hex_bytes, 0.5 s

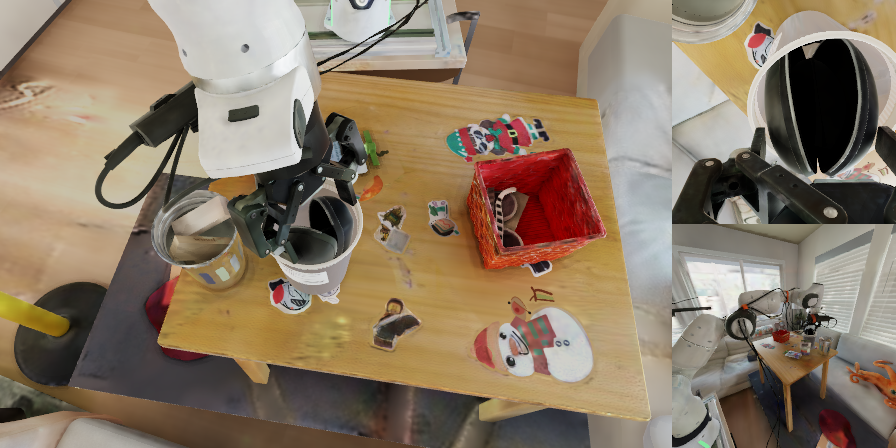R -20 415 208, 20 96 -19, 67 0 74, 88. Camera 557, -1 89 46, 100 1 0

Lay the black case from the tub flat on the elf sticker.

8037FC7FC8077F481054E
